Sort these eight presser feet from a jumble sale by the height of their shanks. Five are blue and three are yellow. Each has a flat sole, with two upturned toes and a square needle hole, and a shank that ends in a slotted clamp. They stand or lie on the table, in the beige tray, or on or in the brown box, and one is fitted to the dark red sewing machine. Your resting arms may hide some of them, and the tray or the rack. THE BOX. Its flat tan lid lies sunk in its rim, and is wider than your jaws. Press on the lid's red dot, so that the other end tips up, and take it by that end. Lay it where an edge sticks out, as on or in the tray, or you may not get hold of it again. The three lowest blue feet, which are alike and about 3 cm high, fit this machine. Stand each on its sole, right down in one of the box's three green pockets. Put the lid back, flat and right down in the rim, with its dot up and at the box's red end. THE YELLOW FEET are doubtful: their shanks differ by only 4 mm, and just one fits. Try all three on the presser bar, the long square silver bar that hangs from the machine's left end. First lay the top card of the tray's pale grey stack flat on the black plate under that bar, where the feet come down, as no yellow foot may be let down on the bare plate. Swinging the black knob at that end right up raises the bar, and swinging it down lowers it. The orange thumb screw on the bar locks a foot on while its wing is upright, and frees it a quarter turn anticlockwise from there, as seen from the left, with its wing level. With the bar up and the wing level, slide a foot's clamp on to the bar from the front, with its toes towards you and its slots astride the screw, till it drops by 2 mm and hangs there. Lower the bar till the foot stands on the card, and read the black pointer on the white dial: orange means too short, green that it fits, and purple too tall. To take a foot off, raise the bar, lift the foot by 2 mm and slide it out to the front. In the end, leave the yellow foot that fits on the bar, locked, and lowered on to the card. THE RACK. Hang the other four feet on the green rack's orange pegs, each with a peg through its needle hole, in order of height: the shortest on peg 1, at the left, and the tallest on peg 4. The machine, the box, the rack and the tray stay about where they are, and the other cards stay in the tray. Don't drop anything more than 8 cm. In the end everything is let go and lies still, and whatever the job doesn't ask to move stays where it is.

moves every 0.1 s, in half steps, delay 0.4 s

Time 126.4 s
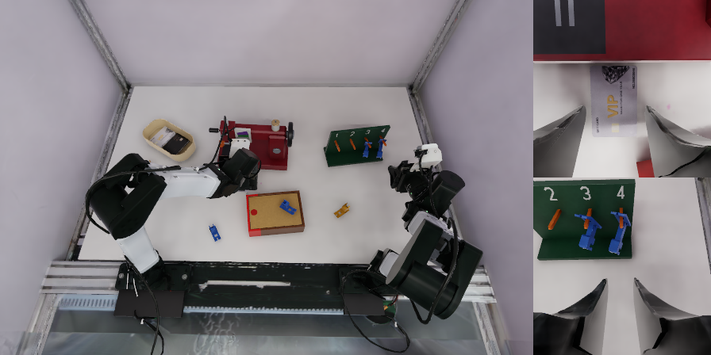C562 R597694361491525596599499510024 L479718364507574567600498491063

hold
hold
hold
L502502500
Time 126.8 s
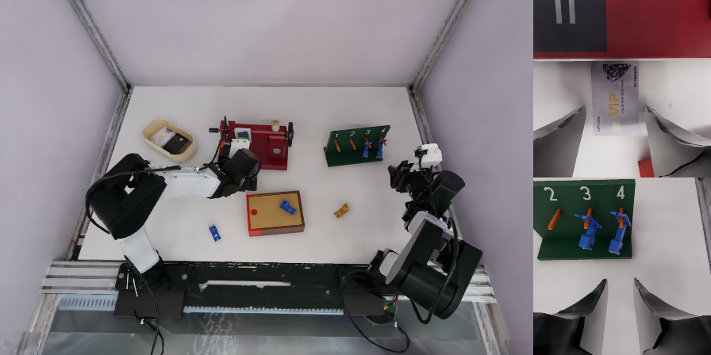C562 R597694361491525596599499510024 L479718364506575566600499491063

L502504500
L504506499
L504510499
L504510499
L506512499
L508510501504500499500
L510508503
L509508505506500499500
L507510505
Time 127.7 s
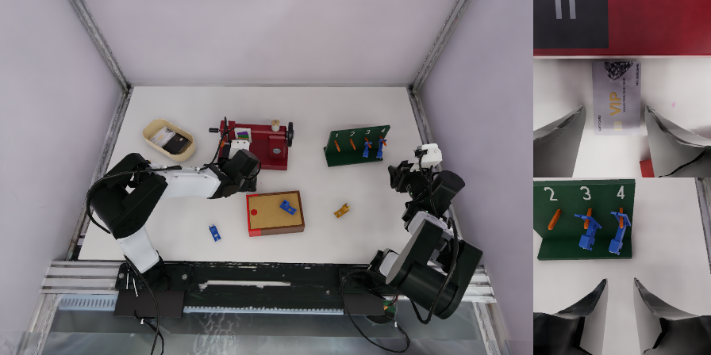C562 R597694361491525596599499510024 L478719363505576565600500492063

L505510505
L502510502
L502510500
L502510498
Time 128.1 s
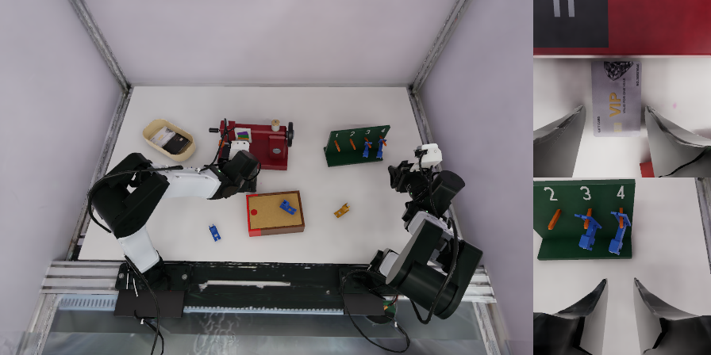C562 R597694361491525596599499510024 L478720363506575566600499492063

L502510498
L500510498
L499510496
L497510496
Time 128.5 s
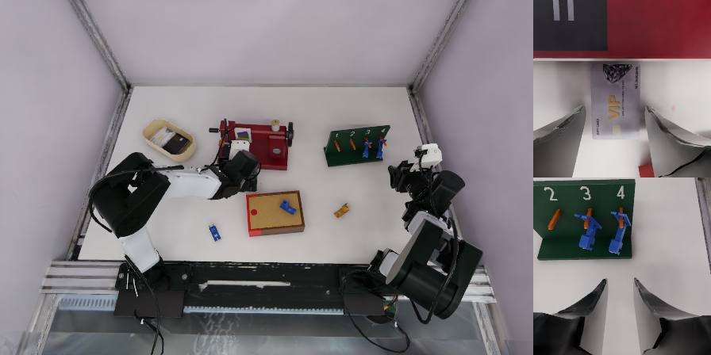C562 R597694361491525596599499510024 L479720364506574567600499492063

L497510494
L497510494
L495510493
L495510491
